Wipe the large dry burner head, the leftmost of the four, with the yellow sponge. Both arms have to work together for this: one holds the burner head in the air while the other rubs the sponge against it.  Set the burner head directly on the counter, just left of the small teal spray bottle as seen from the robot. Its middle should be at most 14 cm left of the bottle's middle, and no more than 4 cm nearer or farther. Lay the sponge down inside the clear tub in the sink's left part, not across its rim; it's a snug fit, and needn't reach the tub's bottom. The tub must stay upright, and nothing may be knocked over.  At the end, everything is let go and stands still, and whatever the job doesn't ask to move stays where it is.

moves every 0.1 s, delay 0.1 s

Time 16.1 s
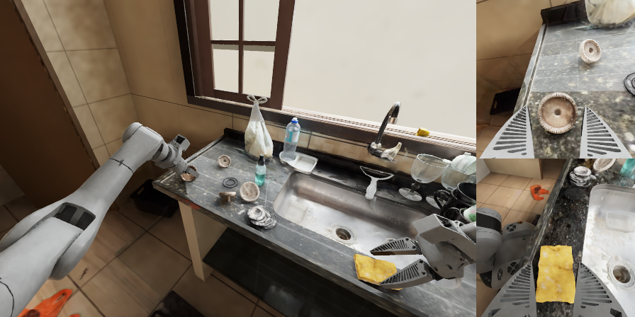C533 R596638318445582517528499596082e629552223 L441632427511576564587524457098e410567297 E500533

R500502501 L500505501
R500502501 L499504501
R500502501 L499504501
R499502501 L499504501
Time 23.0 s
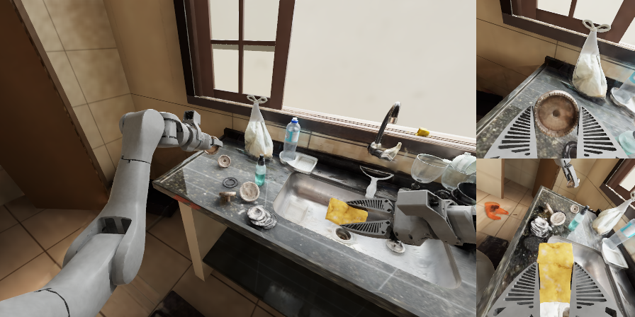C533 R577614350446558560544458580062e626563214 L472604436521557579598484486083e432585301 E500533

R490497507506502501490 L510503486501497494490
R491497506505501502490 L510503487500498495490e505513487
R492497506506501502490 L510502487501498495490e503512487
R492497507506501501490 L505500489502496496490
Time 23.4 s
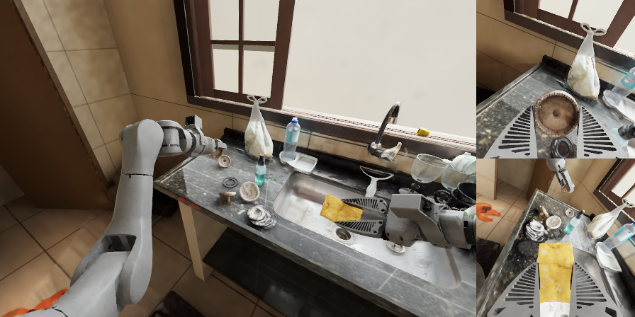C533 R574614352446553566546453575062e624565212 L476604431523555581597476489083e436591295 E500533

R490496507506501501490 L508501488501496495490
R490496507507501502490 L510500488501497494490
R491496507507502502490 L510500488502497494490e502513482
R493496506505502501490 L508500489502497494490e497511483
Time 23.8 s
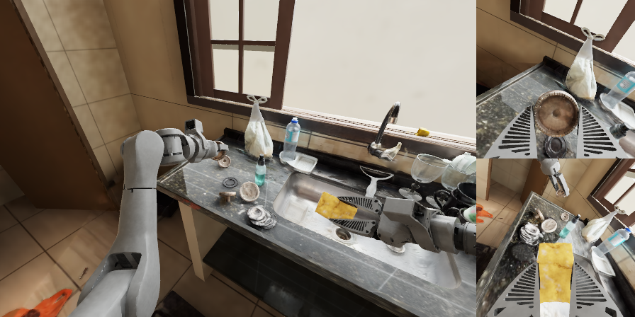C533 R572614355448547571549448570062e623567210 L479604426523551583595470493083e440597290 E500533

R491496506505501501490 L504502489501497495490
R491497506506501502490 L506501488501497495490
R490495507507501502490 L508500488502496495490
R492496508506502502490 L509500488502496494490e500510481
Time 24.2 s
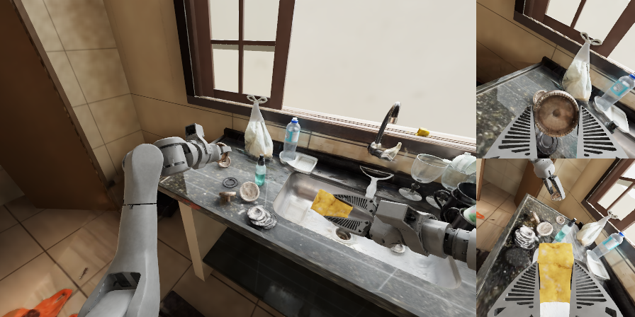C533 R569613357449541575551444565062e621568209 L482604422522548585593464496083e441601283 E500533

R492496507506502502490 L508501487501497494490e496509481
R492495506506501501490 L503503489501497496490
R491495506506501501490 L506501489502497496490
R491495507506501502490 L508501489502496495490
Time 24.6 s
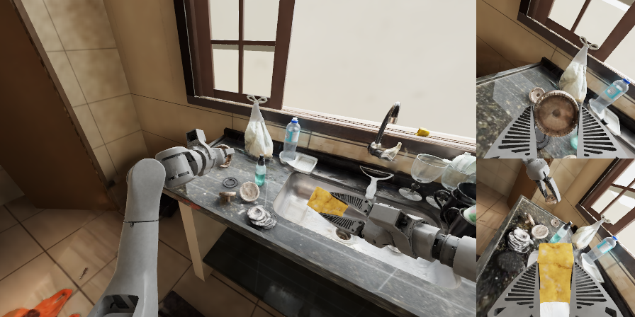C533 R567613360450535579553440560062e620570208 L485604417522544587590457498083e442604276 E500533

R491495507506501502490 L508501489501496495490
R493496507506502501490 L508501488501497495490e501506484
R493496507506502501490 L508500488501497494490e499506483
R492495506506501502490 L507501489501496495490
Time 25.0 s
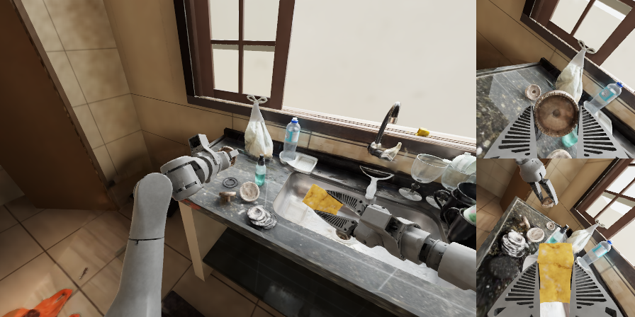C533 R564613362452528583555436554062e619573208 L489603413522541589587451501083e445607270 E500533

R495495504504500501490 L505501493501497497490
R496497505503501501490 L506501494501498497490
R495497505504501501490 L508500494501498497490
R494497506505501501490 L512499493501498496490
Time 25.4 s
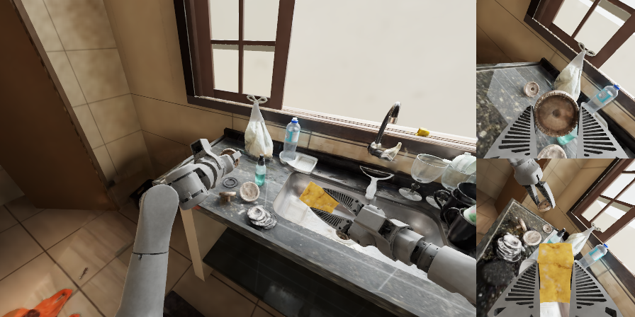C533 R561612364453524585556434550062e618574209 L492603410520539590585447503083e447609265 E500533

R494497506505501502490 L512499493501497496490
R494496506505502502490 L512500492501497496490
R494496506505502501490 L511500492501497496490e501502489
R494496506505501501490 L510500493501497496490e499502490
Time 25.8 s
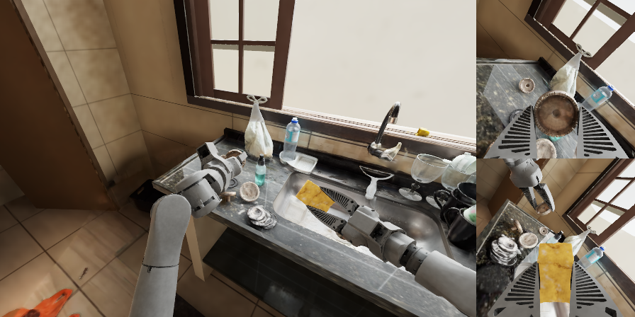C533 R559612366454518587558432544062e616577210 L498603407520536591582443505083e450610261 E500533

R497497505504501501490 L506501495501498497490
R496496504504501501490 L507501496
R495497505504501501490 L510500497501499498490
R494497506505501502490 L513499497501498497490
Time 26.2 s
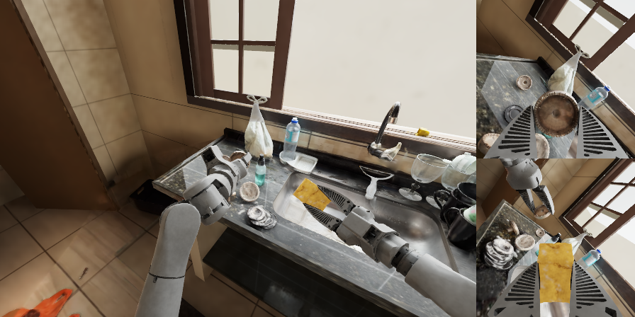C533 R557611368455513589559430540062e615579211 L502603405519534592580440506083e451610258 E500533

R494496506505501502490 L513501497500498497490
R495495506505501501490 L513501497500498497490
R495496506505502501490 L512502497500498498490e501500499
R494496505505502502490 L513502496500498498490e500500500
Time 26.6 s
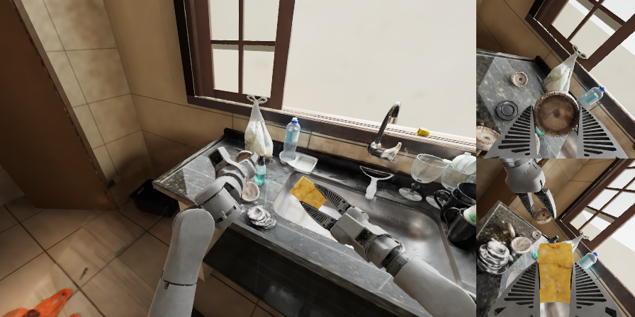C533 R555611370457507590560428535062e613583212 L508602403519533593577437507083e454610257 E500533

R496496504504501501490 L508501498
R496496505504501501490 L508500499501499498490
R495498505504501501490 L511501499
R494497506505501502490 L514501498501498498490
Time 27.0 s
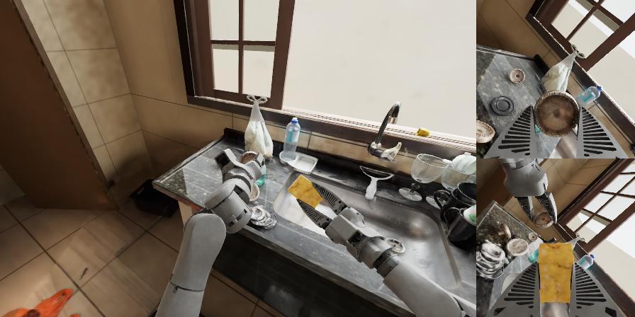C533 R554611371459502591562427530062e611586214 L512602402518532593576435507083e455610257 E500533

R494496506505501502490 L514500498501498498490
R495495507505501501490 L514501497500498497490
R495496507505501501490 L514501497e502499503
R494496506505501502490 L513501497500499498490e501499504
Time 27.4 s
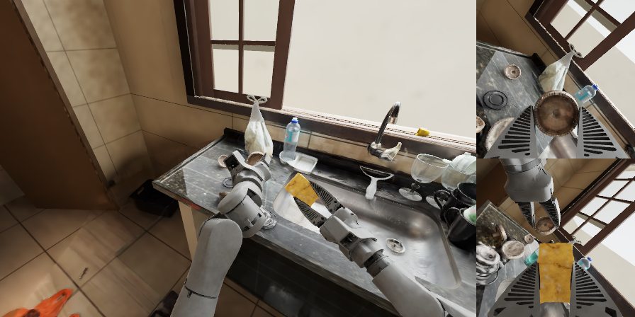C533 R552611373460497592563426524062e608590216 L519602401517530594574433508083e458610257 E500533

R495496504504501502490 L508500500
R496497506504501501490 L509499500501499498490
R496498509504501501490 L512498499501498498490
R496498511504501502490 L514499498
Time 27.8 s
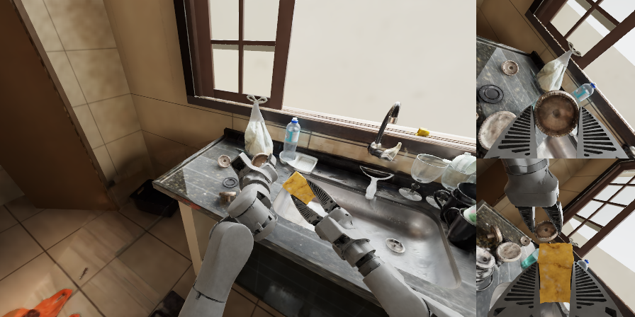C533 R550611376462492592564425520062e605593218 L523602401517529594572431509083e459610258 E500533

R496497510505501502490 L512500498501498498490e502499504
R496497509504501501490 L510500498e500499505
R497497508504501501490 L508500500
R497498507503501501490 L507500500500499499490
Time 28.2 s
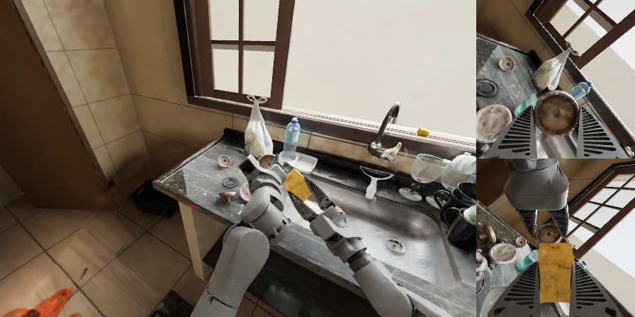C533 R549611380463487592565425515062e602597222 L529602399516528595570430509083e461609258 E500533

R497498506503500501490 L507498500
R497498505503500501490 L507498499501499498490
R497498505 L506499499
R496498504 L504500499e498499505
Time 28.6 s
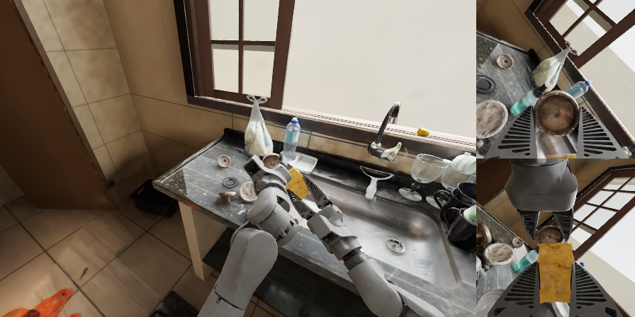C533 R548611382464483592565425512062e600599224 L532601399515528595569428510083e463609259 E500533

R497499503502500501490 L504500499e497499506
R498501504 L503500501500499499490
R498499504 L504500500
R498498503 L505499500
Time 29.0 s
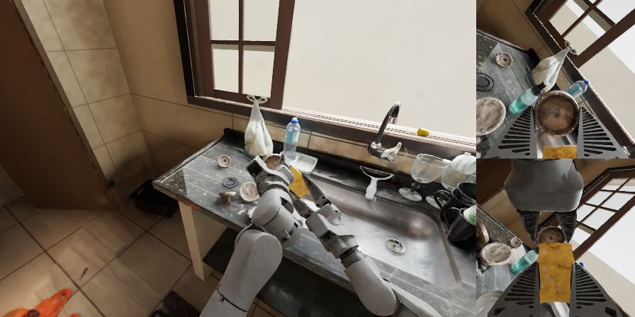C533 R548611384465482592566425510062e598600226 L533602399515527595568428510083e463608260 E500533

R497500503 L504499500
R497501503 L502498500
R497500502 L502499500501499499490
R497500501 L502499500
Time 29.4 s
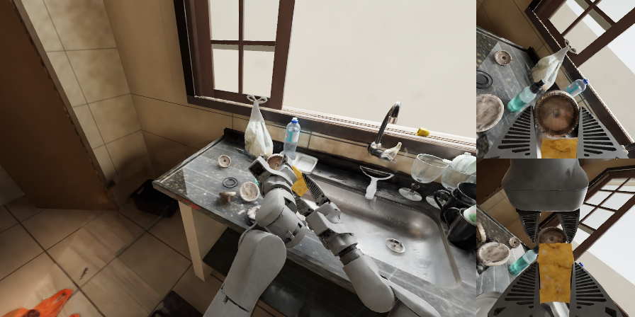C533 R549611385465481592566425510062e598601227 L535602398515527595568427510083e464608260 E500533

R497500501501499501490 L503499500e497499506
R497501502 L502499500e497499507
R497499502 L501500501
R497499502 L502500500
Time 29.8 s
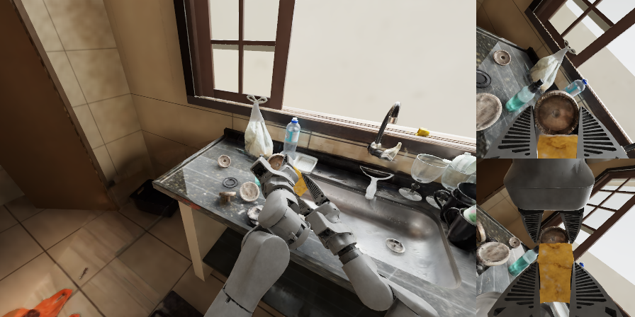C533 R549611386465481592566425510062e598601228 L536601398515527595567427510083e464608261 E500533

R497500501 L502500500
R498499501 L502499500
R497499501 L502499500501499499490
R497500502501500501490 L502499500
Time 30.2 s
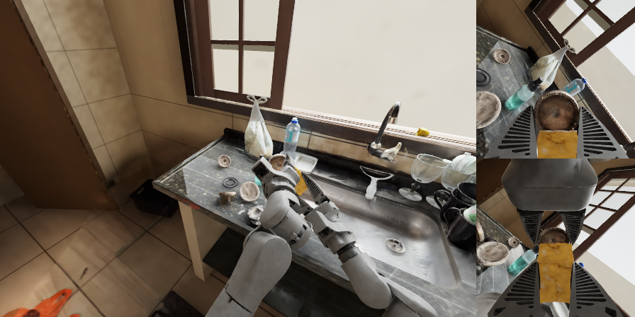C533 R549611387465481592566425509062e597602229 L537601398515527595567427510083e464608262 E500533

R497500502 L502499500
R498499501 L502499500
R498499500
R497499499
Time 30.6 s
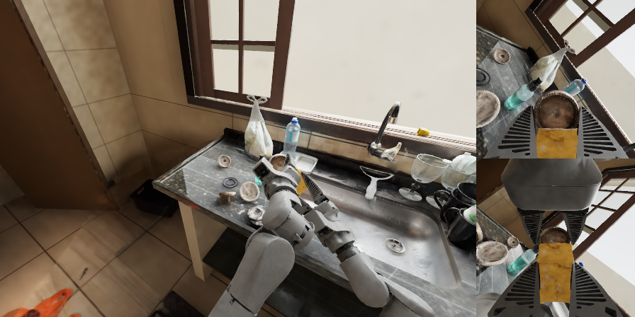C533 R549611388466480592566425509062e596602230 L538601398515526595567426510083e465608262 E500533

R497499499
R497499499
hold
hold
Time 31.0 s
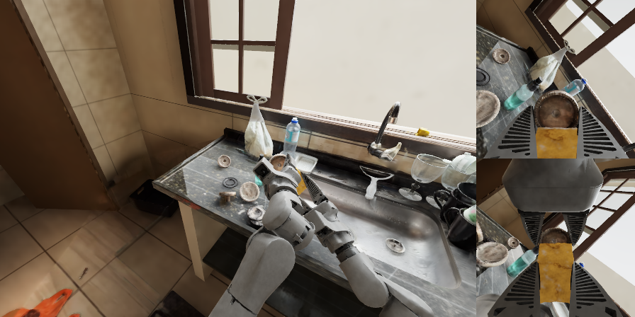C533 R548611388465480592566426509061e597602230 L538601398515526595567426510083e465608262 E500533

hold
R507492501
R515484503
R508491502
R497505499
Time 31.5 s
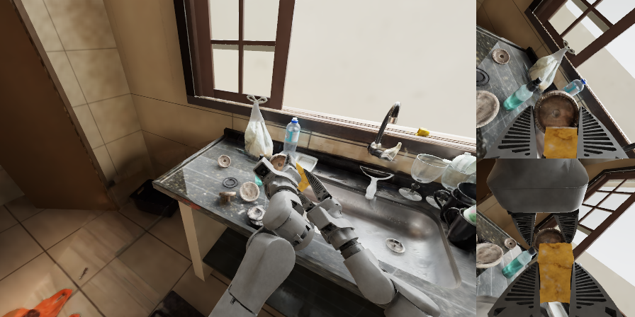C533 R551608388465479591567426509061e598602230 L538601398515526595567426510083e465608262 E500533

R491512498
R491511501
R491510501
R491510500
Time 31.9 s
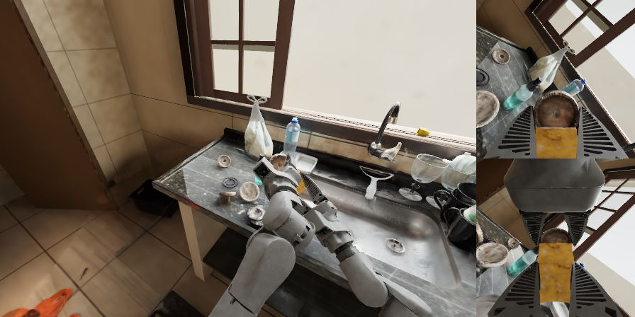C533 R547612388465480592566426509061e596603231 L538601398515526595567426510083e465608262 E500533

R491511500
R494508500
R513487502
R530468504
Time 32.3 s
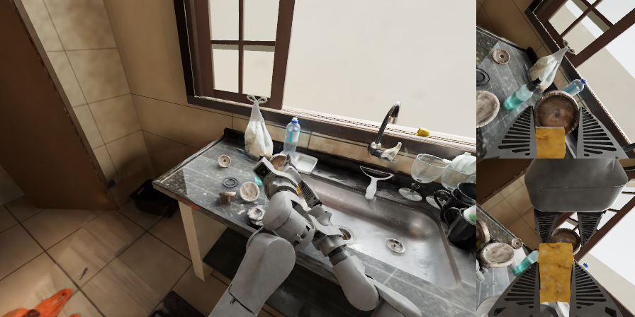C533 R545614388465480592567426509061e594604231 L538601398515526595567426510083e465608262 E500533

R519481502
R499504499
R491513500
R492511502
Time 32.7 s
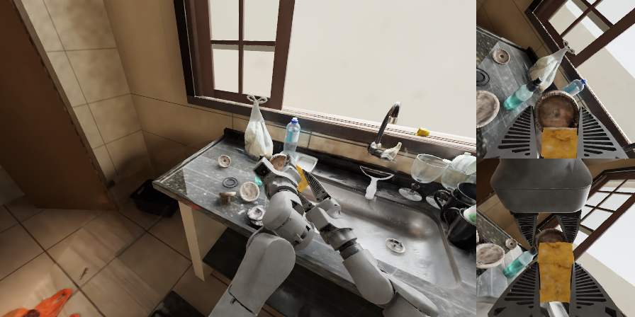C533 R549609388465480591566426509061e597602230 L538601398515526595567426510083e465608262 E500533

R492511502
R492511501
R492511500
R494508500
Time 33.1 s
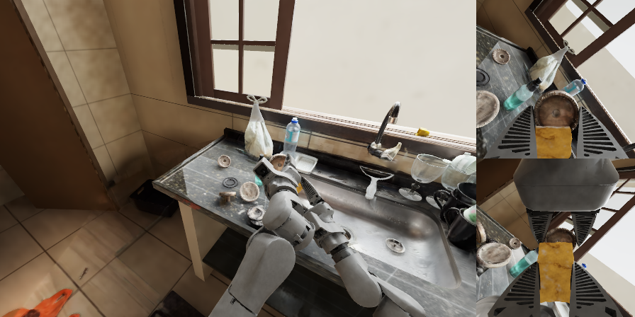C533 R545614388465480591566426509061e594604231 L538601398514526595567426510083e465608262 E500533

R513488502
R530469504
R519481502
R499504499
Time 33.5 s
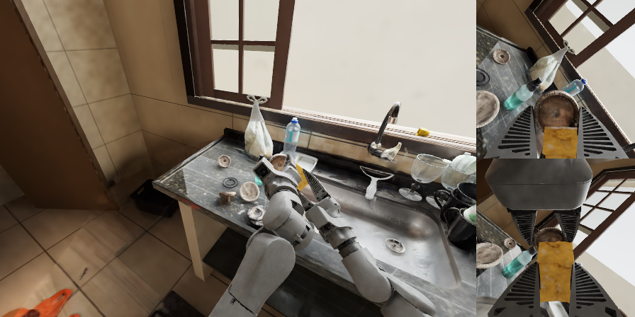C533 R550608389465479591567426508061e596603231 L538601398514526595567426510083e465608262 E500533

R491513498
R492511501
R491510502
R491509503
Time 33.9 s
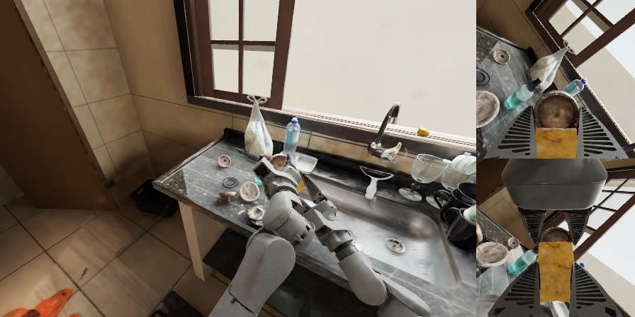C533 R547612389465480592566426509061e595603231 L538601398514526595567426510083e465608262 E500533

R491510502
R494507501
R512487502
R529469504
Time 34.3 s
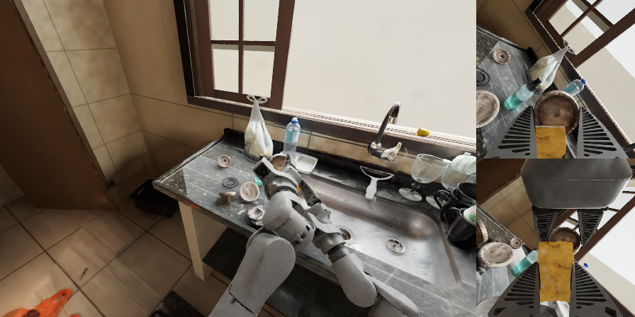C533 R545614389465480591567426509061e593605232 L538601398514526595567426510083e465608262 E500533

R520482502
R501504499
R493513499
R493511501
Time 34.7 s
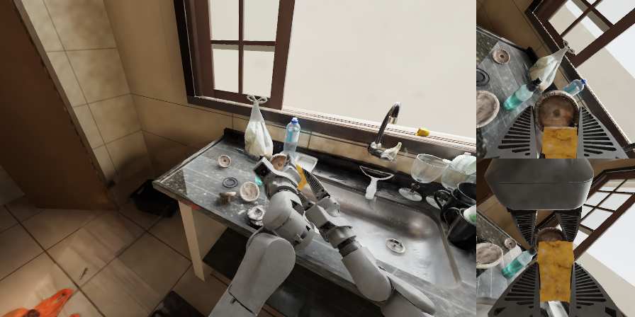C533 R549609390465479591566426509061e596603232 L538601398515526595567426510083e465608262 E500533

R493508503
R494507503
R495507502
R495507501
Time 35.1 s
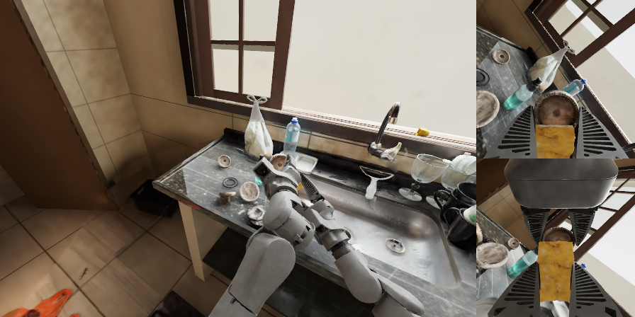C533 R546613390465479591567426509061e593604233 L538601398515526595567426510083e465608262 E500533

R496506500
R496506500
R497505500
R506494501
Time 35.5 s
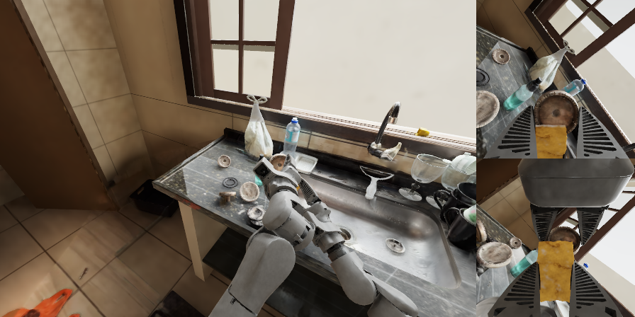C533 R544615390465480592566426509061e592605233 L538601398514526595567426510083e465608262 E500533

R515484503
R513487502
R506496501
R504501501
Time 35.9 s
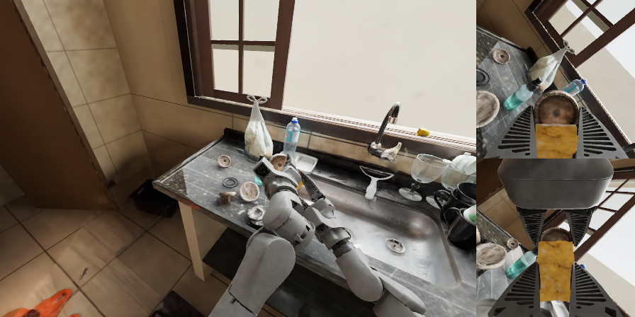C533 R547611391465479591567426509061e594604233 L538601398514526595567426510083e465608262 E500533

R504501501
R500500500
hold
hold
hold
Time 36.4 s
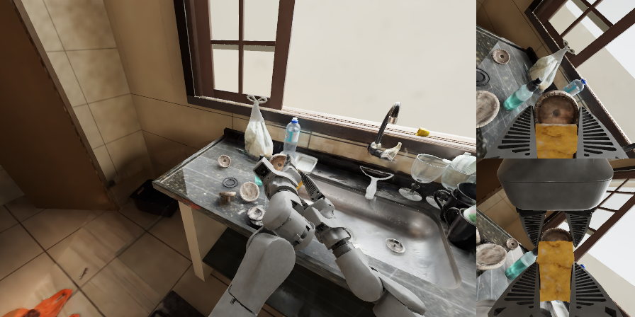C533 R547611390465479591567426509061e594604232 L538601398514526595567426510083e465608262 E500533

hold
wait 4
R502501494 L496497502
R504502489 L492493504
R504502485 L489491506
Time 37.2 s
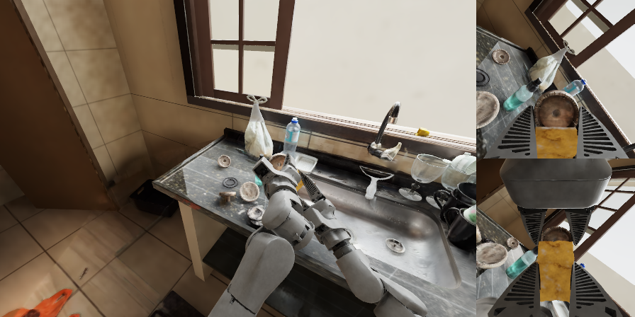C533 R547612389466480592566426509061e594604231 L537600399514526595567426510083e465608262 E500533

R503500485 L490491506
R502504492498502503490 L489497502499502503490
R503507500495504505490 L488503499499505507490
R505509505492506507490 L487506499499506508490
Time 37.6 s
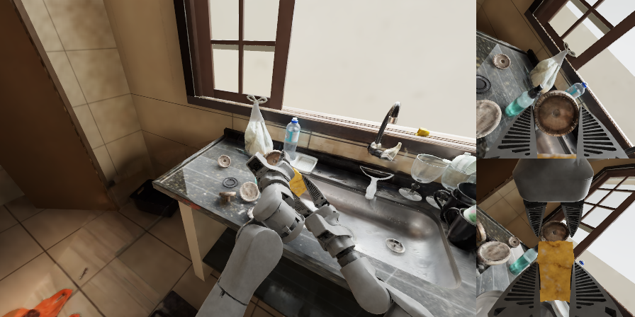C533 R549613386468481593568427509061e594603227 L533599400516527595569428509083e462608263 E500533

R502506503495504504490 L491504500500504505490
R503506502495505504490 L491503499500504506490
R504509504493506506490 L490504498499506507490
R504510504492507507490 L486505498499506508490e489502496
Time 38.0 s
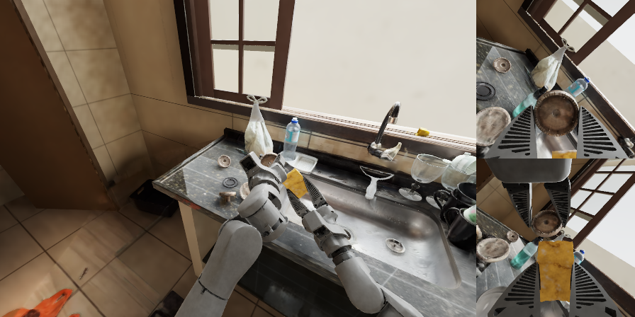C533 R551616388476488596573433510061e591604224 L529601399520530593575434505083e455609263 E500533

R502506502495504504490 L491503499500504505490e499502493
R501506502495504504490 L495505497499504505490
R502509504493506506490 L491506497498506507490
R502511504492507507490 L487506498499507508490
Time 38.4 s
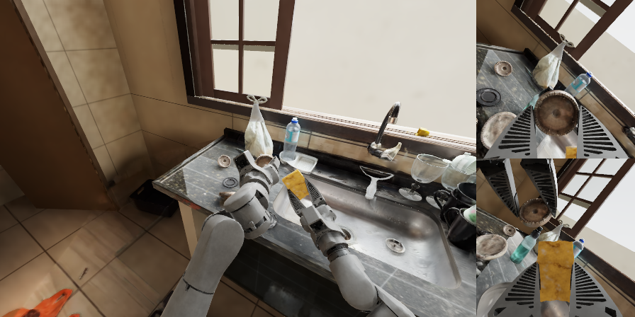C533 R553619389484495599578439509061e586605222 L525603399523533591581441501083e452609262 E500533

R499507502495504504490 L491502499500504505490e497501497
R500506503495504504490 L492503499500504505490e500501496
R501509504493505506490 L492506496499506507490
R500509505493506507490 L489507496499506508490
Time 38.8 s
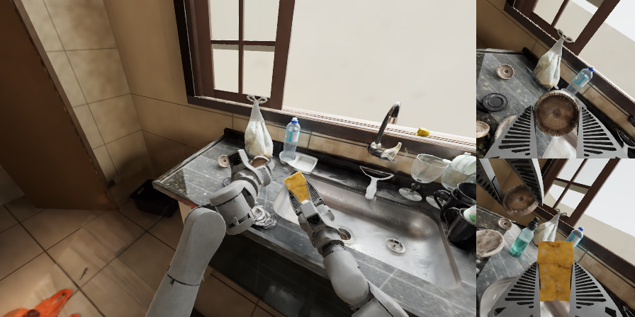C533 R555622391493503600583444508061e581606222 L520605398526536589586448496083e448609263 E500533

R498504503496504505490 L493502499499504505490
R499504504495504505490 L492502500499504505490
R500507505493505506490 L489504499499506507490e494499503
R500508506493506507490 L486505499500507508490e493498504
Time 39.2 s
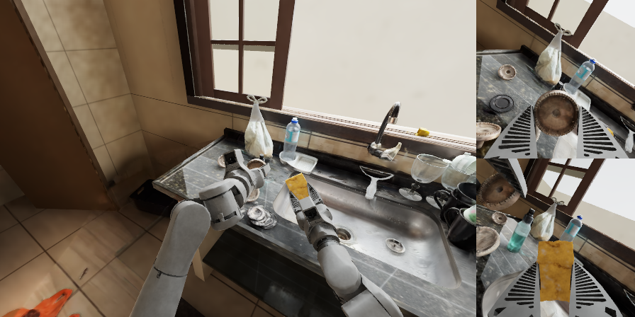C533 R556625392500512599587451506061e575608223 L516607397529540587589456491082e444609265 E500533

R498504504496504504490 L494502498500504505490
R499504504495504505490 L493503501500504506490
R501507505493506507490 L490504504499506508490
R501507506493506507490 L489504504499506508490
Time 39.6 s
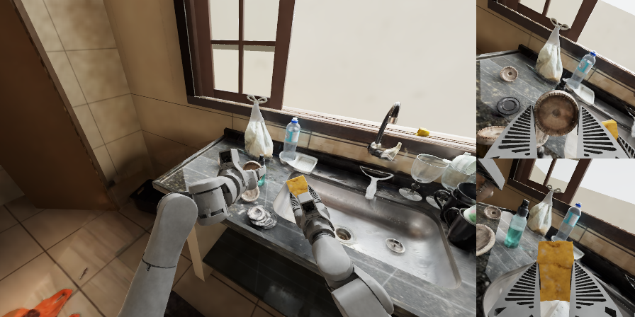C533 R558629394506521598591458503061e569610226 L513609397531544584592464485082e441608267 E500533

R500506506493506506490 L492504507499506508490
R500507507493507507490 L493504510499507508490
R500506507493507507490 L492503512499507508490e477484527
R500505507494506506490 L493502513499506507490e476482527
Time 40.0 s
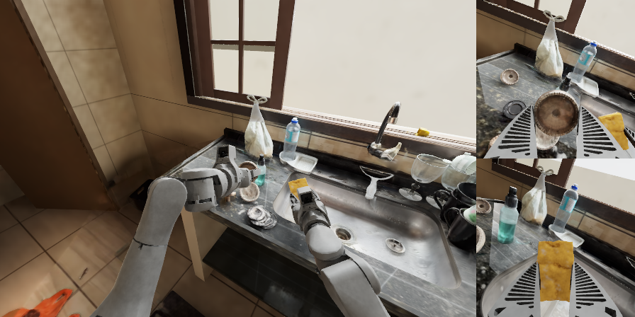C533 R560633396513532594594466498061e561611233 L510611400534549580593473477082e436604274 E500533

R500504506494505506490 L491502516500505508490
R501504506494506505490 L493502516500505508490
R502503506495506505490 L496502514499505506490
R501504506495505505490 L496501515499505506490e481477525
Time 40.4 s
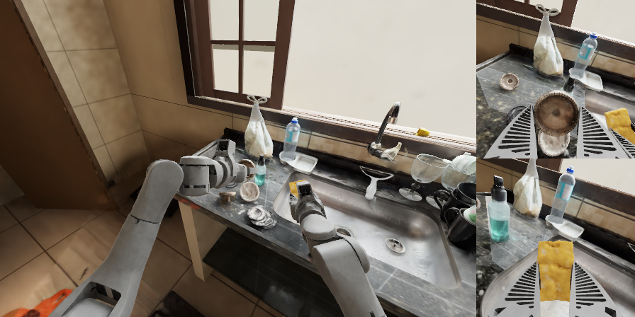C533 R560636397518542589596472494061e554611240 L507613405535553577594482470082e429597284 E500533

R502506505495505505490 L498501515499505506490e478473526
R501506506495505505490 L490498520501503506490
R501506506495505505490 L491497519501503506490
R500503505497503503490 L495497514500502504490
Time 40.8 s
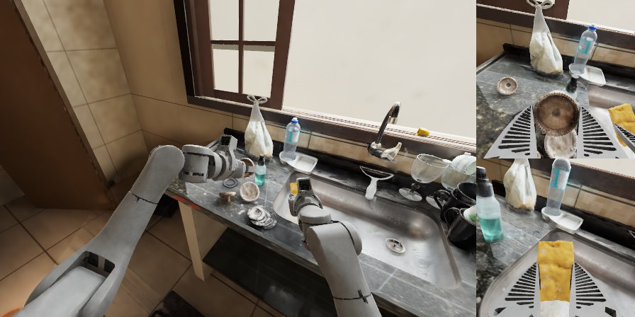C533 R561639399521550584597478489061e547610247 L507614410536557574592489463082e423589293 E500533

R500503504497503504490 L496498513500503504490e488475518
R501506504495505505490 L497501513499504505490e485470520
R500507505495505505490 L490497520500503506490
R498506506496505505490 L493495520500503506490
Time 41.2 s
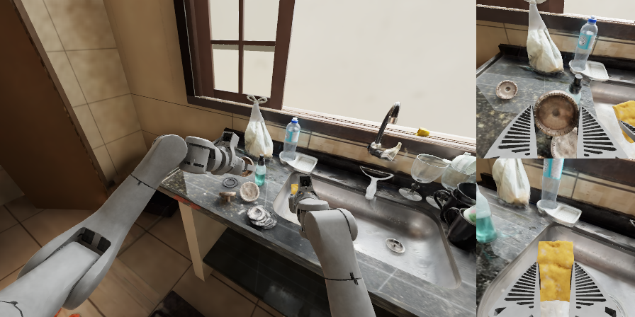C533 R562642400523556579597483484061e542608254 L506616415536561571591495459082e419580300 E500533

R499504505497503503490 L495496515500503504490
R498504505496503504490 L495498513500503504490e493475514
R500506505495504505490 L494500515500503505490e493471515
R498505506495505505490 L493495520501503505490
